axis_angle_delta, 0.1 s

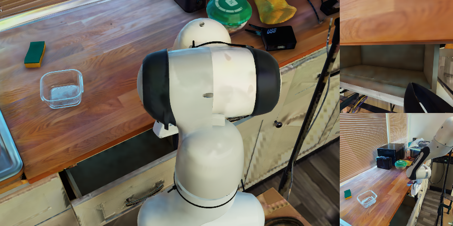R 323 -122 145, -14 28 -95, 7 -95 -29, 0. Camera -287 216 1212, 55 -28 -79, -45 -89 0

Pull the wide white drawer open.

position: -9.3 -0.6 0.6; rotation: 0.05 0.96 0.29 5.4; gripper: 0.0
